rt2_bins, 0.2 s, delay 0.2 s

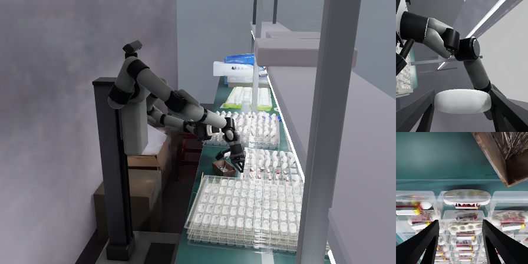R 534 -85 64, 28 -3 -96, 8 100 0, 46. L 362 50 211, 53 -78 34, -15 31 94, 58. Camera 496 -1753 859, -10 93 -34, 99 11 0

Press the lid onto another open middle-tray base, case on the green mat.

0 131 130 120 127 128 130 124 128 128 128 128 128 128 105
